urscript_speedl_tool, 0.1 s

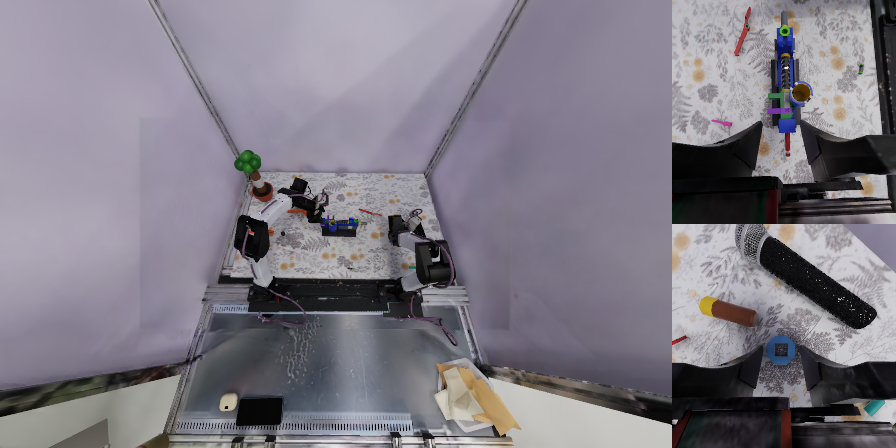R 357 949 481, 57 64 51, 66 1 -75, 62. L -65 838 531, 81 59 0, -2 1 -100, 60. Camera 972, 0 87 50, 100 0 0

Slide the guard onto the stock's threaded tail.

speedl(in_tool([0.000, 0.000, 0.000, 0.00, 0.00, 0.00]), a=5) # right
rq_move(89) # right
speedl(in_tool([0.000, 0.000, 0.000, 0.00, 0.00, 0.00]), a=5) # left
rq_move(80) # left
